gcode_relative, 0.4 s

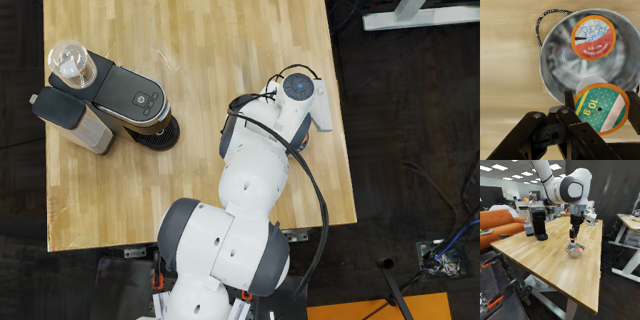R 580 -185 115, -1 0 -100, -98 -21 0, 51. Camera 192 -96 1471, 21 2 -98, 10 -100 0

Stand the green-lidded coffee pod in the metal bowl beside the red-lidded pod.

G91 G1 X-3.7 Y2.9 Z-37.4 A0.0 B0.0 C0.0 S10.8
